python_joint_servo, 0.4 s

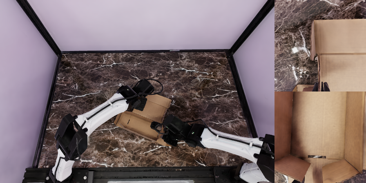R joints 60 100 54 -19 -5 -9, 198 -74 38, 16 40 -90, 92 -40 -1, 37. L joints -47 125 106 -55 -11 -22, 355 65 94, 31 -7 -95, -38 -92 -6, 2. Camera 40 58 908, 42 0 -91, -1 -100 -1
right.servo_j([1.055, 1.740, 0.934, -0.330, -0.081, -0.165])
right.gripper.move(0.037)
left.servo_j([-0.827, 2.184, 1.842, -0.957, -0.194, -0.393])
left.gripper.move(0.002)

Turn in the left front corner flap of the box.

right.servo_j([1.069, 1.760, 0.977, -0.335, -0.073, -0.154])
right.gripper.move(0.036)
left.gripper.move(0.000)
